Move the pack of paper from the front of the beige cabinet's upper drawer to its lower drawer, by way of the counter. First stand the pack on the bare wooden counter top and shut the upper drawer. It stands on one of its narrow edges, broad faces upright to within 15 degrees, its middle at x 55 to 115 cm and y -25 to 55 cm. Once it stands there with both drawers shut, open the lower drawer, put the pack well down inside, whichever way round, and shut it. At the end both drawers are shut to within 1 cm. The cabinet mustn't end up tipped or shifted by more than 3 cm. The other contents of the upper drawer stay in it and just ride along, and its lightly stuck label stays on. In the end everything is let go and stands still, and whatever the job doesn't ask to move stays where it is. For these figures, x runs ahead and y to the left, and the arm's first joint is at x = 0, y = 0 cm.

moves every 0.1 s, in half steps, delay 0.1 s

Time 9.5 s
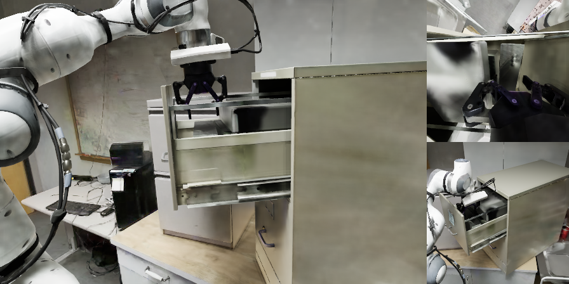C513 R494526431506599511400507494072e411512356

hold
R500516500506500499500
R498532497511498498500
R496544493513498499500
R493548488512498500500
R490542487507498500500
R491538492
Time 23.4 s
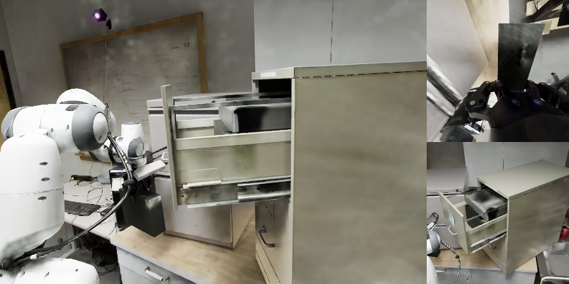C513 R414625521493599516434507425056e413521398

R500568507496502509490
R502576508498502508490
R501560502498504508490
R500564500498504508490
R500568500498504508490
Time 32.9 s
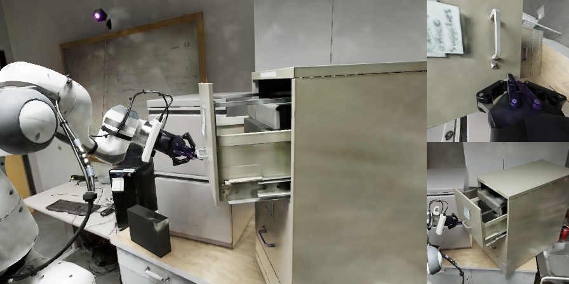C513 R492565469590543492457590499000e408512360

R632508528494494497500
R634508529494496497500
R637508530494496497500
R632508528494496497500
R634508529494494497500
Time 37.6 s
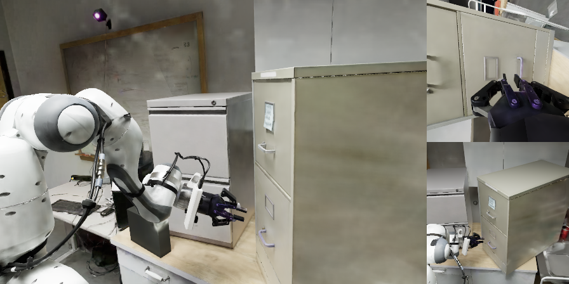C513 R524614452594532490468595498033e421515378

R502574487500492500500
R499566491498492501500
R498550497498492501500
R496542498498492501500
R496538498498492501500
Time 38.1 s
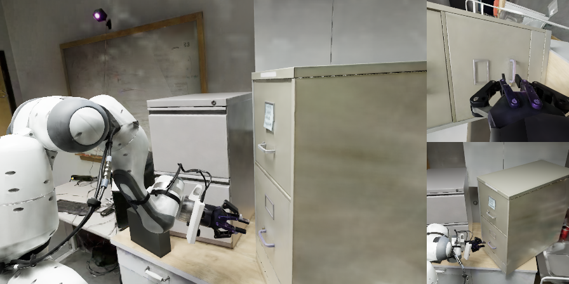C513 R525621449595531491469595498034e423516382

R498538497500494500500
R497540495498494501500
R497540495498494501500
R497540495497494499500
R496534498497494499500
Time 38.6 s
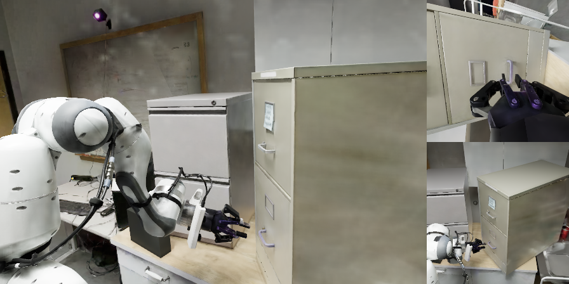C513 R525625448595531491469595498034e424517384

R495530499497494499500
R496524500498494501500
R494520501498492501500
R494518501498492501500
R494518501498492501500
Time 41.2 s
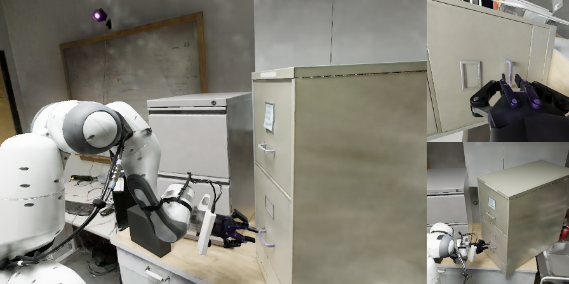C513 R533629448595530494469595497034e428519388

R544530505
R533524504
R521518504
R515516503500502500466
R513514502500502500466
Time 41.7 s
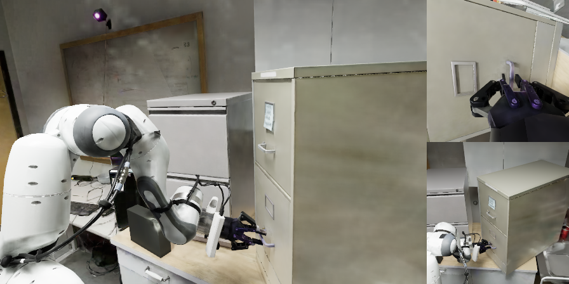C513 R539632449595530494469595496032e432521391

R513514502500502500470
R510514501500500500479
R513506502500502500488
R513504502500502500489
R502504499500502500489
R490504499
R480504498
R467504496
R443504493
R421504490
R391504487
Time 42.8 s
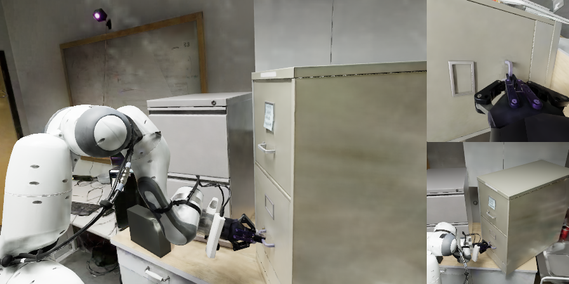C513 R538633449595530494469595496011e431521391

R366504485
R364504484
R357504483
R355504484
R362504485
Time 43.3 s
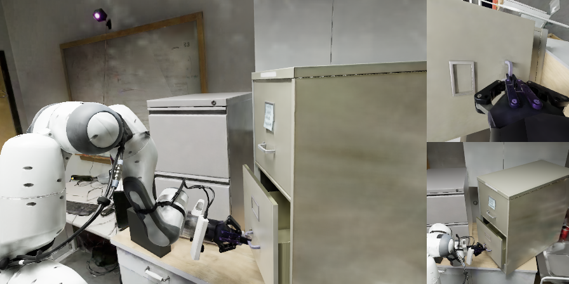C513 R523633447595530493470595497011e426519388

R360504486
R358504485
R365504486
R363504487
R360504486
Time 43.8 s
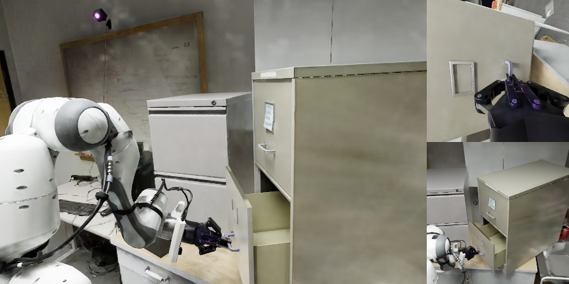C513 R508633445595530492470595497011e421517385

R367504486
R364504488
R363504487
R371504489
R368504488
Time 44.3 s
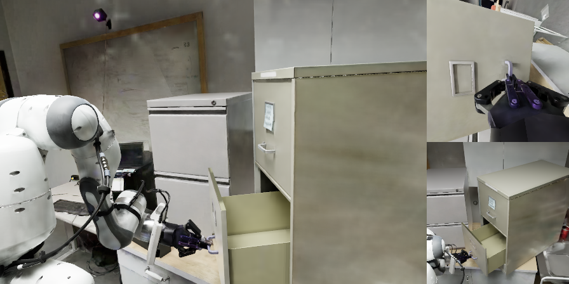C513 R491633443595530492470595497011e415515382

R367504489
R377504490
R389504492
R416504495
R441504497
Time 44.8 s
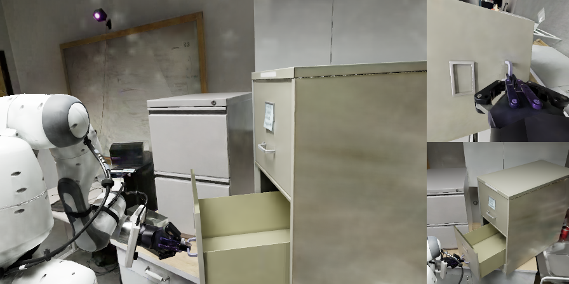C513 R476633442595530491470595497011e410514380

R455504498501496502525
R461502500501496502525
R462502499501496502525
R474502492500500500516
R469488486497500506509
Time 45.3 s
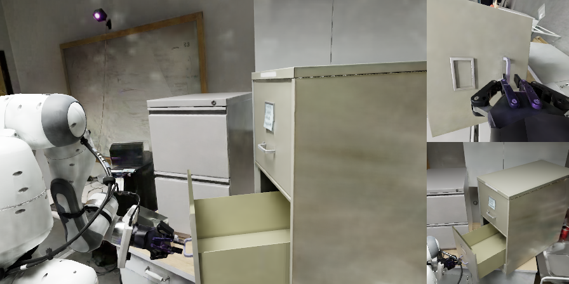C513 R470633444595530495470595497033e409514379

R454474485494496513500
R435462498489490520507
R424450512487482526506
R433452508486482524500
R441458522485480527506
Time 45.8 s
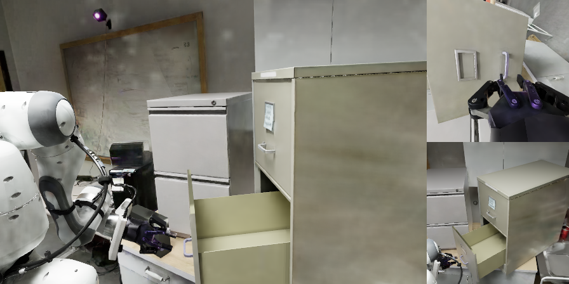C513 R460628449592540501460591492044e406512370

R448470534485480530506
R459482533485482527500
R461484545484482528506
R458486556483480531506
R463490551484484528500
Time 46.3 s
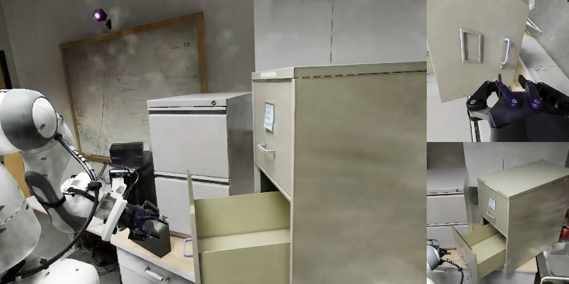C513 R453624457584553510449584482054e405512360

R461488557483482531506
R457490562481480532506
R462492554484482528505
R459490561484480528506
R455494565483478531506
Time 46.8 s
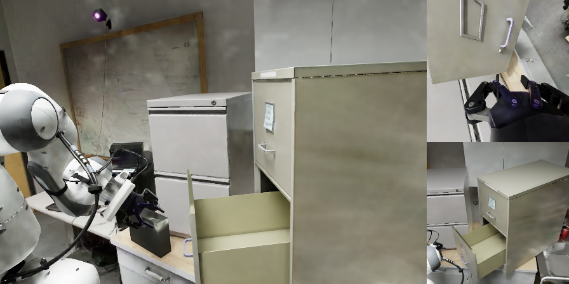C513 R446620470571568516438572469063e406512360

R458498559482482529506
R457498566483480531506
R454500573481478532506
R459504565482480529505
R459504572482478529506
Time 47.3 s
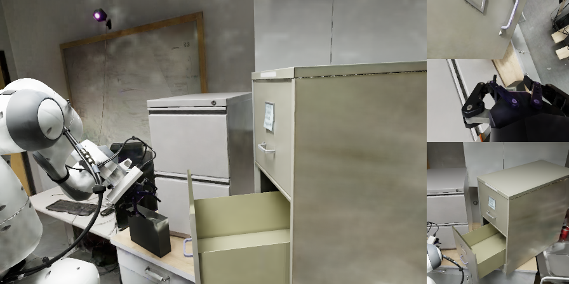C513 R439617481557580520431559458075e407512363

R455504579481476532506
R459506570484480528506
R459510577483478531500
R458514584484476532500
R464516574485478530500
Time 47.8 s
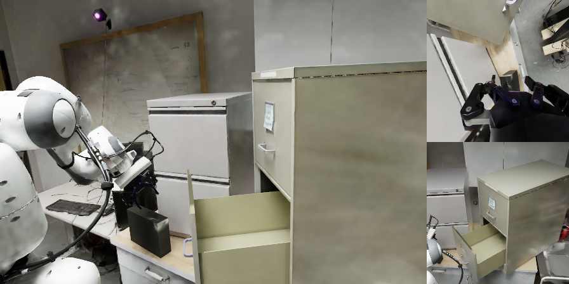C513 R432615495538590520428542445081e409513372

R467522583485476530506
R469528587485476530506
R471528581486478529500
R476530578485480527500
R480532569486480524500
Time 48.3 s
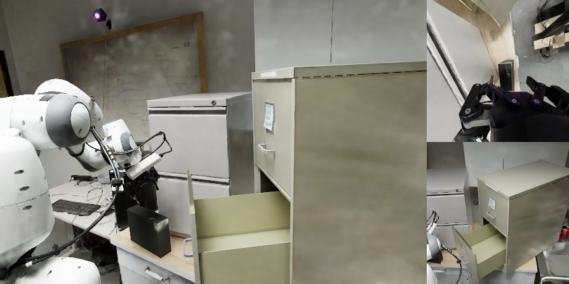C513 R428617509521596518430528434087e411515384

R483530558487482521500
R486526547486484520500
R484522537487488517500
R483516523489490513500
R482516517491492512500
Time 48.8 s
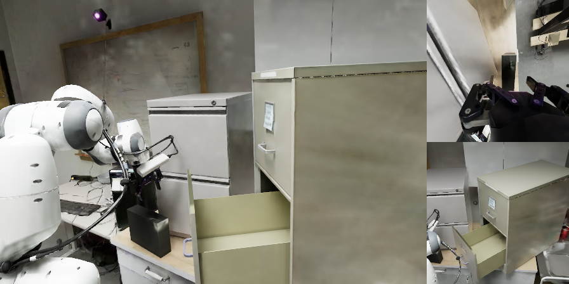C513 R428620518511598516433520428087e412519394

R480516514491492512500
R480516514489492513500
R481516515489490513500
R481516515490490515500
R482516513491492512500
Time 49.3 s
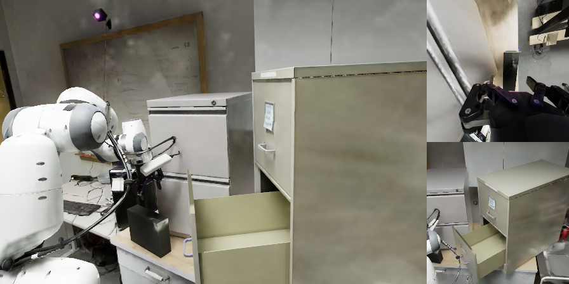C513 R428621521508598515434517426087e413521397

R481514507491494512500
R480512502492494509500
R478508499492494509500
R479508496493494508500
R481508495493496508500
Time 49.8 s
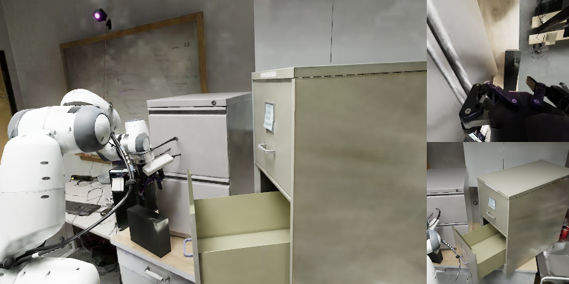C513 R428622523506599515435515425087e413522400

R480508493493496508500
R485508495494496506500
R490506499496498505500
R496504500
hold
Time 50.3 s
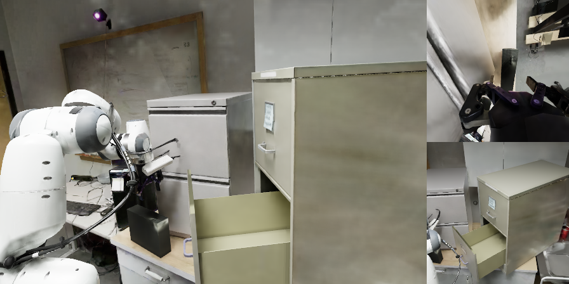C513 R426623522502599512436511424087e414523400

hold
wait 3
R491516505503500501500
R484536512504500502500
R474560522506500506500
R468580532508500507500
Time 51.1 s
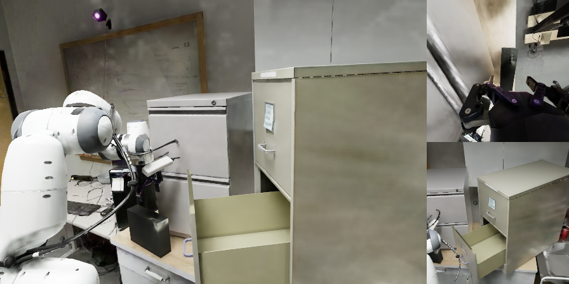C513 R424625523501599511436509424087e414524402

R473574529508500507500
R473580529510500506500
R475580528510500506500
R481562523509500504500
R486564515508500502500
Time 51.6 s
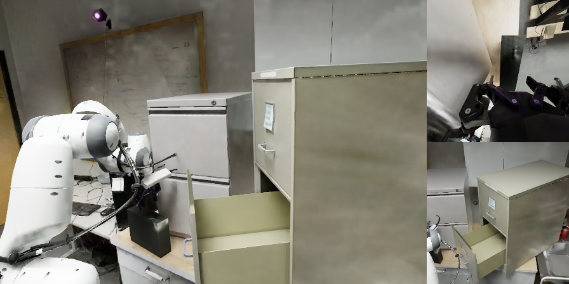C513 R419638528497599514436508424087e414528409

R490566510507500500500
R493570508507500500500
R495572503
R498562501
R500550500
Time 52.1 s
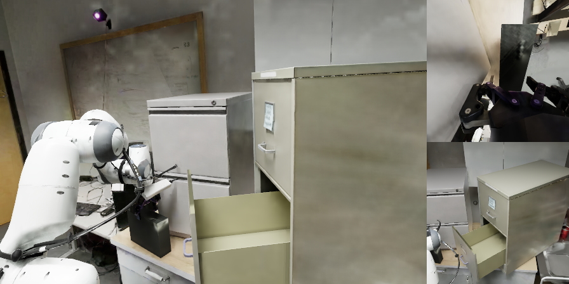C513 R417651529495599515436509424087e415533414

R500528500
R499514498
R499506498504498500460
R499504498504498500460
R499504498504500500460
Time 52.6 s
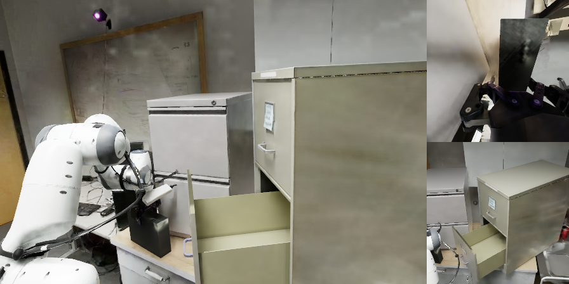C513 R417656530495599515436508424080e415535416

R499504498504500500460
R502504499505500497460
R502506499503500498460
R502486499503500498460
R502468499503500498460
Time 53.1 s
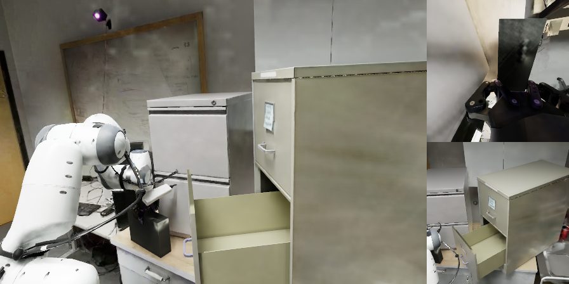C513 R417655530495599515436508424058e415534416

R499438494503500498460
R497406488505500497460
R494364482
R492324479508500498490
R494338482508500498490
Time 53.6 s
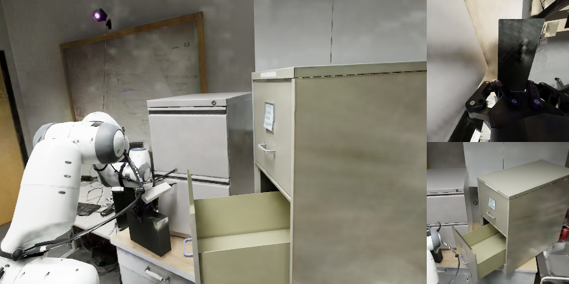C513 R416651528495599513436507423056e415533414

R492328479509502499490
R493330476509502499490
R493346476508502498490
R494358478508502498490
R496388486508502498490
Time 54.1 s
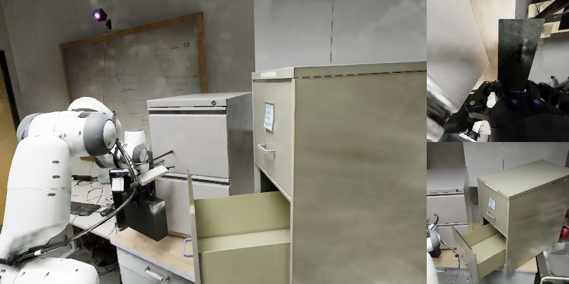C513 R415629525495599513437507423056e414525405

R499414491509504499490
R501434497509504499490
R502444499509504499490
R502446499511504498490
R500446500511502498490
R500448500511502498490
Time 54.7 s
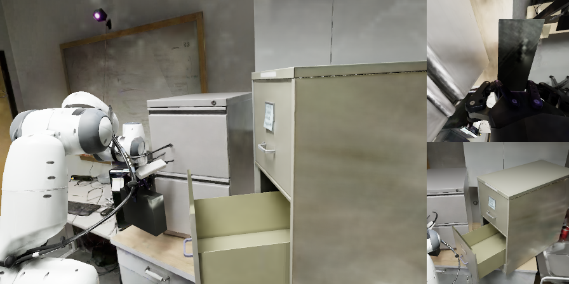C513 R415624524495599514437507423056e413523401

R499456498508502498490
R499474498506502499490
R499492498
R501506502
R503512505
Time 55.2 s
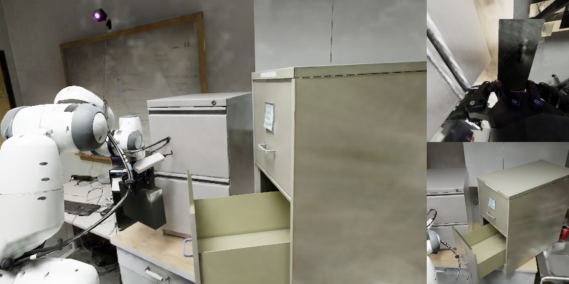C513 R414617523495598517436510424056e413521397

R503510510
R502506511
R503502512
R502502511
R501500509
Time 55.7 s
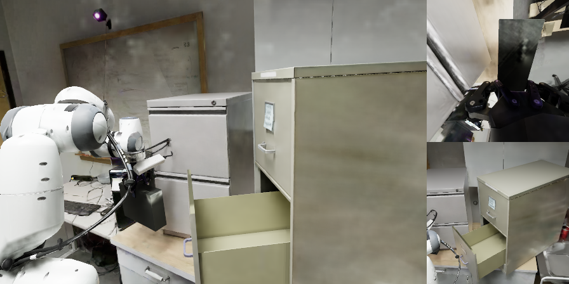C513 R414618523495598518436511424057e413521397

R501500509
R500498507
R501498506
R500498504
hold
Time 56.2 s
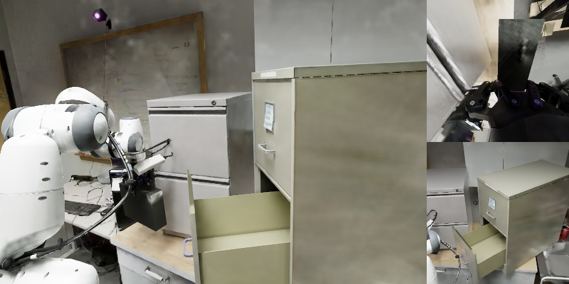C513 R415619524495598518436511424057e413521398

hold
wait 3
R502480492497502499490
R506458487497504499490
R513422479497508499490
R519392468499512498490
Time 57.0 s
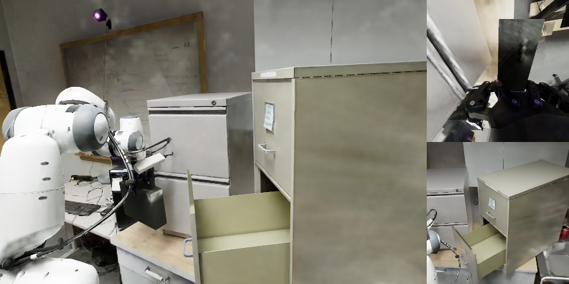C513 R415617524495598517436510424057e413521397

R526360457499514498490
R530342448499516498490
R532334443499518498490
R534334443500518500490
R534338446500520500490
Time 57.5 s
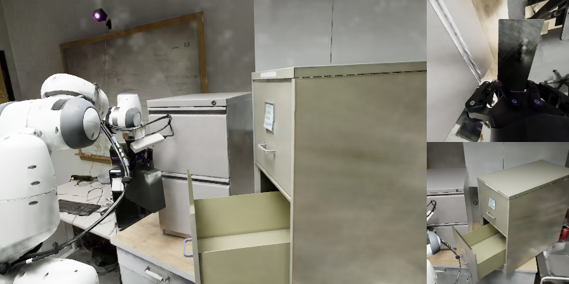C513 R418592519497598518429510430057e412517389

R533342449500520500490
R537348449500520500490
R544352449498520501490
R558360444498522501490
R571366439498522501490
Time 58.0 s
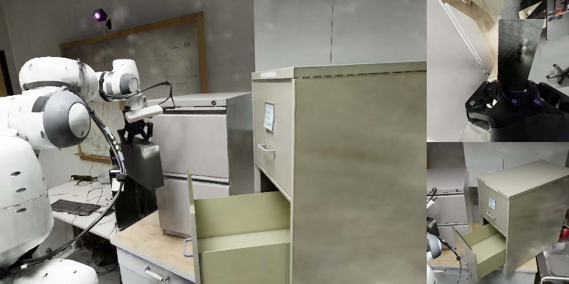C513 R425560507499598518421510440057e411514379

R587380434500524500490
R597392428500524500490
R595420432500522500490
R587442438498520501490
R580458447499518503490
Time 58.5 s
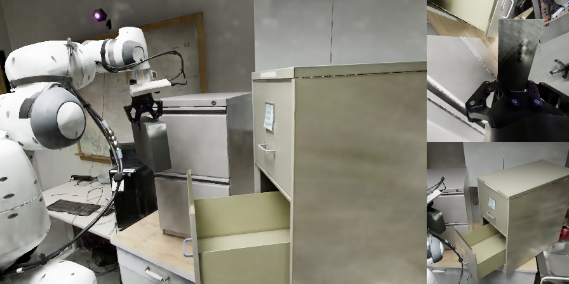C513 R439541495501598517414510450057e412513375

R559474466501512502490
R560482468501512502490
R562486464501512502490
R571486455501512502490
R563488461501510502490
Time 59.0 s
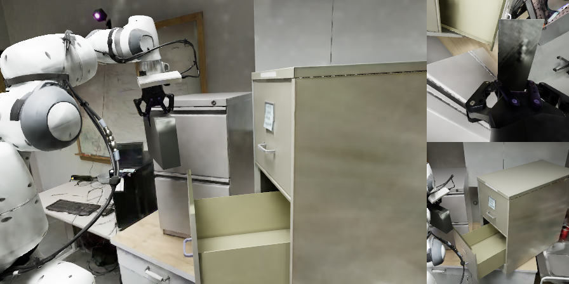C513 R451536486502599516409509459057e413513371

R566490458501508502490
R568494454501508502490
R575498450501508502490
R562500460
R566502458501506502490
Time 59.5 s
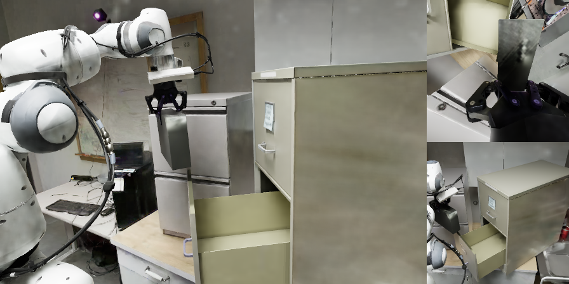C513 R464534476503599516406508468057e414512369

R566504455501506502490
R572506449501508502490
R561506458
R564506454501506502490
R565506453501506502490
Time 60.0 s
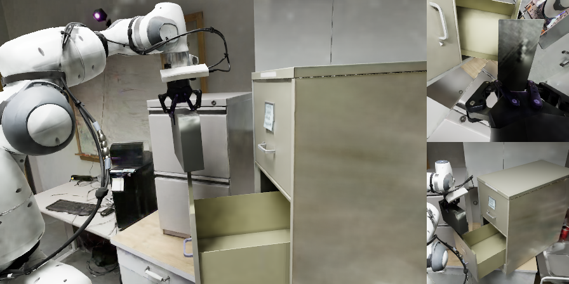C513 R477534468503599515403507475057e415512367

R572504449502506503490
R559504459501504502490
R563508457502506503490
R564512459502506503490
R571516455502506503490
